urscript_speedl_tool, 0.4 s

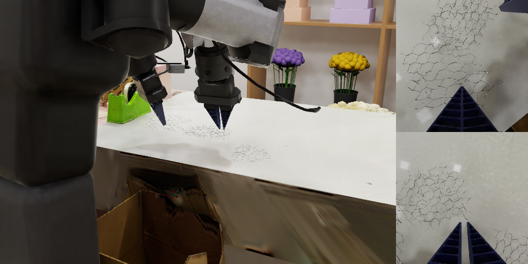R 64 358 1210, 14 91 38, 94 0 -35, 11. L -92 352 1223, 38 91 15, 39 -1 -92, 0. Camera 400, 0 30 95, 100 0 0

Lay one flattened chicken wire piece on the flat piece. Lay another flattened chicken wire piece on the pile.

speedl(in_tool([-0.053, 0.062, -0.021, -0.01, 0.00, 0.03]), a=5) # right
rq_move(228) # right
speedl(in_tool([0.097, 0.020, 0.048, 0.00, 0.00, 0.00]), a=5) # left
rq_move(255) # left
